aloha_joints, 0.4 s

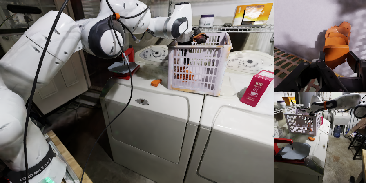R joints -10 51 2 -52 -2 122 -130, 851 -133 138, 31 -6 -95, -80 -56 -22, 45. Camera 44 -455 449, 62 58 -52, 67 -75 -4
[-0.167, 0.893, 0.032, -0.902, -0.039, 2.129, -2.271, 0.51]

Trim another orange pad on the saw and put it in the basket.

[-0.179, 0.908, 0.050, -0.885, -0.036, 2.134, -2.282, 0.07]
